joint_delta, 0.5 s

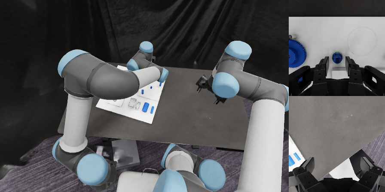R joints -205 -116 116 -89 -90 17, 330 -253 307, -2 1 -100, -66 -75 1, 85. L joints -209 -57 95 -127 -90 -14, 623 52 45, 0 1 -100, -27 -96 -1, 32. Camera -87 49 963, 52 0 -85, 4 -100 3

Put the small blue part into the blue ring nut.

L500506500494499500499
